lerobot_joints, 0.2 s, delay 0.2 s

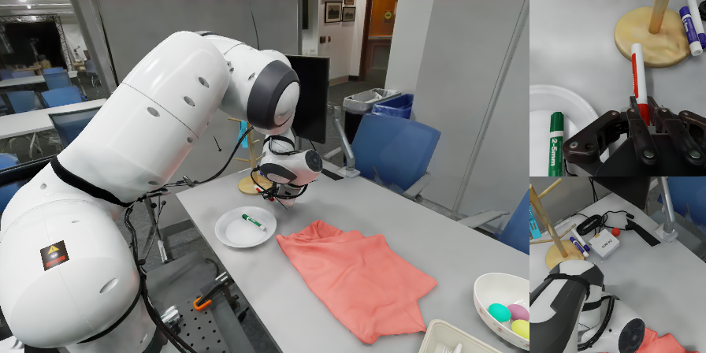R joints 9 52 23 -102 62 153 53, 537 421 51, -5 70 -71, 100 5 -3, 18. Camera 93 -329 639, 43 75 -49, 85 -53 -6
{"j1.pos": 9.3, "j2.pos": 52.1, "j3.pos": 23.1, "j4.pos": -102.3, "j5.pos": 62.4, "j6.pos": 152.8, "j7.pos": 53.2, "grip.pos": 21}

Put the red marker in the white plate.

{"j1.pos": -1.6, "j2.pos": 38.6, "j3.pos": 29.2, "j4.pos": -127.2, "j5.pos": 72.9, "j6.pos": 153.6, "j7.pos": 32.4, "grip.pos": 1}
